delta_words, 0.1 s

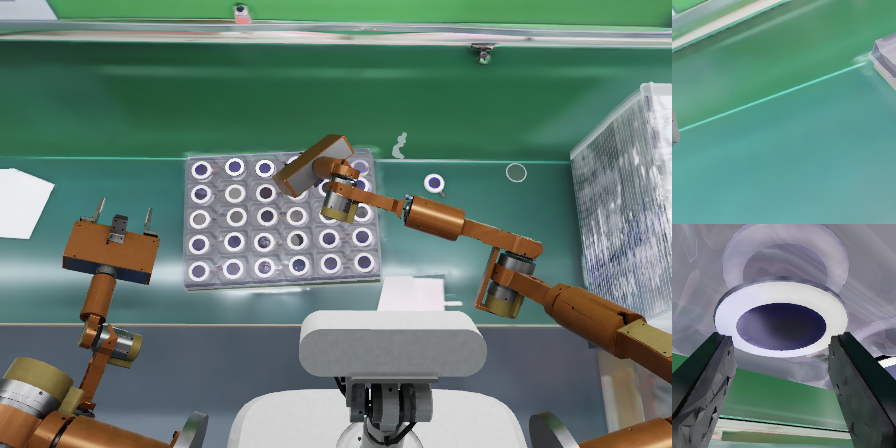R -70 1168 535, -37 82 44, -76 0 -65, 32. L -406 1095 393, 0 36 93, 94 33 -13, 84. Camera 1214, 2 95 32, 100 -2 0

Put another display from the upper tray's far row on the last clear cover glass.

R right 5 up 10 cw 1 close 11 L left 1 up 2 away 1 tipaway 0
